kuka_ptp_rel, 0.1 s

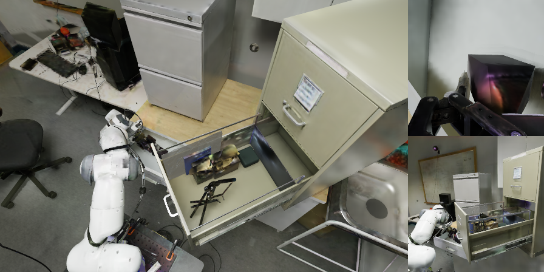R joints 26 57 20 -73 -53 87 47, 572 261 -76, 7 -75 -66, -20 64 -75, 79. Camera 97 -348 1117, 50 28 -82, 49 -87 0

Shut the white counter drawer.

PTP_REL {A1 0.53, A2 -0.19, A3 0.13, A4 0.71, A5 0.13, A6 -0.89, A7 -0.25}
GRIP(78.8)
